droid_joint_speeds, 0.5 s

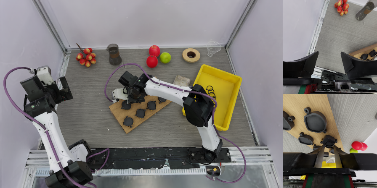R joints 55 119 98 -49 6 -50, 305 47 101, 29 23 -93, 92 19 33, 36. L joints 30 52 60 -49 12 6, 235 406 253, 75 19 -63, 29 -96 5, 84. Camera -173 15 951, 50 1 -87, -1 -100 -2

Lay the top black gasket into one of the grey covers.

[0.00, 0.00, 0.01, -0.01, 0.00, 0.00, 0.64, 0.00, 0.00, 0.00, 0.00, 0.00, 0.00, 0.00]
